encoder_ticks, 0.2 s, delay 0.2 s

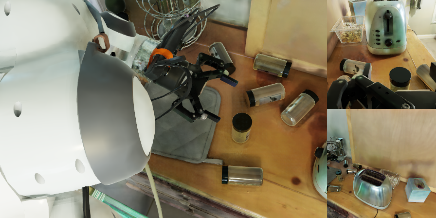R joints 18 4 16 -141 -53 85 -26, 369 -16 142, 0 -96 -30, -100 1 -3, 87. Camera 65 -136 810, 31 32 -89, 47 -87 -15
2258,2097,2228,448,1442,3012,1750,87

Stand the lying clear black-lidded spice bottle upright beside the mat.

2257,2095,2228,447,1461,3014,1731,87
